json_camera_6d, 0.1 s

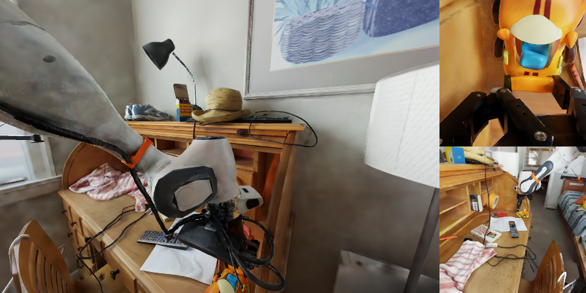R 44 312 365, 19 96 20, -83 5 55, 50. Camera 435, 1 -98 -19
{"arm": {"position": [0.044, 0.312, 0.365], "rotation": [-0.524, 0.269, -0.808, -0.830, 0.050, 0.555], "gripper": 0.050}}

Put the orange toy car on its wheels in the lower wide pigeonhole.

{"arm": {"position": [0.038, 0.310, 0.362], "rotation": [-0.683, 0.240, -0.690, -0.707, 0.018, 0.707], "gripper": 0.010}}
